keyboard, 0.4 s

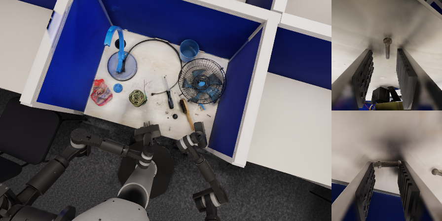R 241 1212 -30, 34 94 6, -18 0 98, 23. L -111 1208 24, -11 87 48, -97 0 -22, 23. Camera 1228, 0 100 9, 100 0 0

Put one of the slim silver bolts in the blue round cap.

R> x23 L> d2 f2 s1 x1
